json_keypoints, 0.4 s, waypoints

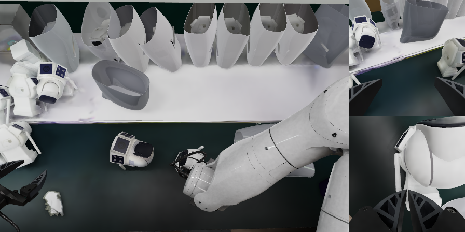R 241 -109 111, 19 -6 -98, 87 -44 20, 3. L 260 415 224, 76 -30 -58, -37 -93 -1, 90. Camera 149 -4 856, 41 -1 -91, 0 -100 1
{"right": {"points": [218.8, -101.0, 228.3, 230.9, -103.6, 108.4, 251.2, -113.9, 112.9]}, "left": {"points": [169.0, 450.5, 293.6, 240.1, 363.7, 224.0, 280.6, 465.7, 224.8]}}

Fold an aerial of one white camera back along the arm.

{"right": {"points": [199.5, -134.4, 188.2, 217.0, -123.0, 69.6, 236.3, -133.0, 73.5]}}
